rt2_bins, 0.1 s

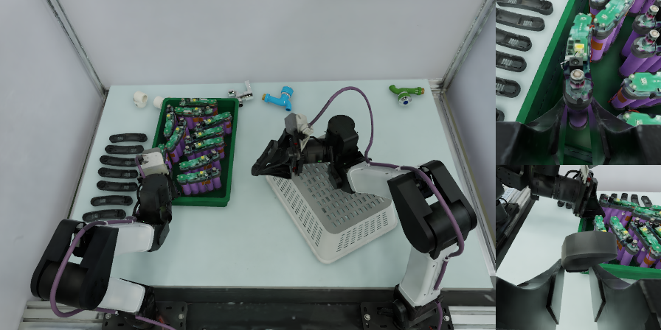R 312 19 199, -9 100 0, 100 9 -1, 26. L 351 295 79, 92 22 -33, 24 -97 3, 21. Camera -177 4 963, 54 6 -84, 2 -100 -6

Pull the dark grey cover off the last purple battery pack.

0 128 128 128 128 128 128 255 128 128 129 128 128 128 149
